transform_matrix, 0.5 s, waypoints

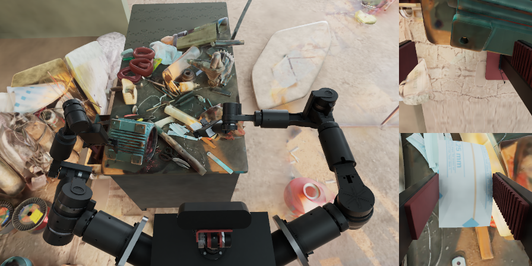R 528 30 117, 48 34 -81, 59 -81 1, 51. L 376 463 181, 1 1 -100, 0 -100 -1, 86. Camera -141 22 1213, 51 1 -86, -2 -100 -2
right matrix: 0.650 0.590 0.479 0.528 0.485 -0.807 0.336 0.030 0.585 0.014 -0.811 0.117; gripper: 0.051
left matrix: 1.000 0.001 0.011 0.376 0.001 -1.000 0.006 0.463 0.011 -0.006 -1.000 0.181; gripper: 0.086

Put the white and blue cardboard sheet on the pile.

right matrix: 0.577 0.684 0.446 0.586 0.549 -0.729 0.408 0.123 0.604 0.009 -0.797 0.118; gripper: 0.048
left matrix: 1.000 0.003 0.010 0.376 0.003 -1.000 0.006 0.463 0.010 -0.006 -1.000 0.180
